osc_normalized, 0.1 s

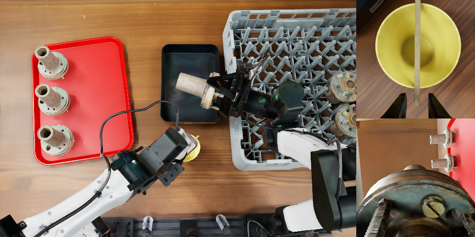R 335 -60 212, 33 94 -1, -4 0 -100, 93. L 183 40 95, 27 -31 -91, -75 -66 0, 22. Camera 42 30 909, 30 -1 -95, -3 -100 0

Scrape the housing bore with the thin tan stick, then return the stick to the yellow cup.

[0.000, 0.000, 0.000, 0.000, 0.000, 0.000, -0.10, -0.014, 0.014, 0.048, -0.004, -0.003, 0.001, 0.54]
